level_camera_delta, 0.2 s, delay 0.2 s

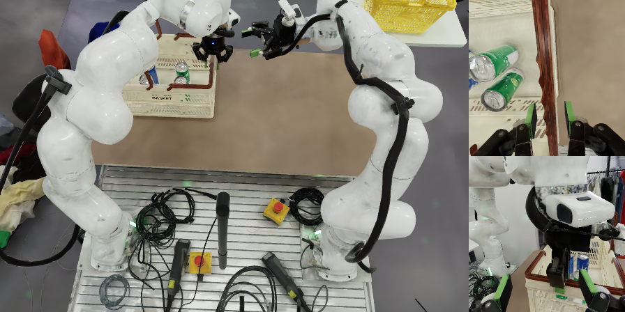R 56 820 808, -95 0 -31, -31 0 95, 87. L -61 924 809, -7 100 -1, 100 7 -3, 40. Camera 1130, 2 90 43, 100 -2 0

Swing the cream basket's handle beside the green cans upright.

R500500500500500500499 L499498500501499500460
